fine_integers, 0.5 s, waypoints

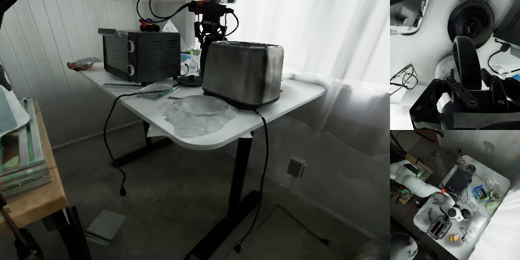R 739 29 146, 10 17 -98, -46 88 11, 59. Camera 115 -648 236, 56 67 -49, 78 -63 2
73901,2870,14626,-7039,29085,2173,5939

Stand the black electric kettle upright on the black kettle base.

73830,2819,14676,-7121,29050,2232,1453
